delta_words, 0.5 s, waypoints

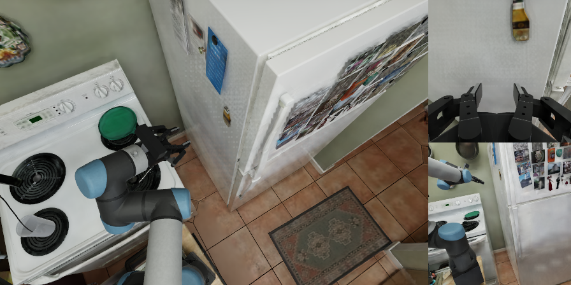R -105 647 307, 58 53 62, 64 16 -75, 45. Camera 1058, 0 91 41, 100 0 0

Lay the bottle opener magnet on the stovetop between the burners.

R right 96 up 35 away 27 cw 11 tipright 16 open 3
